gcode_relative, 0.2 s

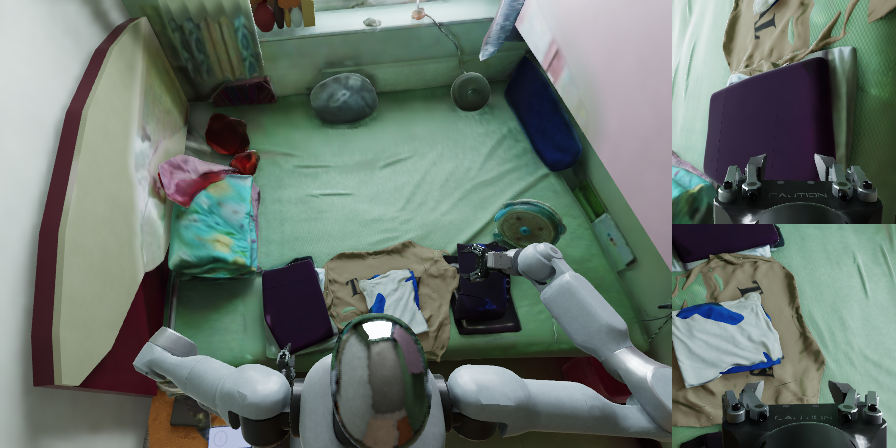R 421 -357 378, 38 35 -86, 93 -16 34, 73. L 198 236 128, 73 -8 -68, -68 -18 -71, 54. Camera -23 49 1462, 49 1 -87, -2 -100 -2

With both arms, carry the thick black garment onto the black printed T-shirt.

T1 G91 G1 X0.3 Y1.0 Z5.2 A0.4 B-0.2 C-0.1 S72.9
T2 G91 G1 X-2.6 Y2.5 Z-16.9 A0.6 B-0.7 C0.4 S54.5
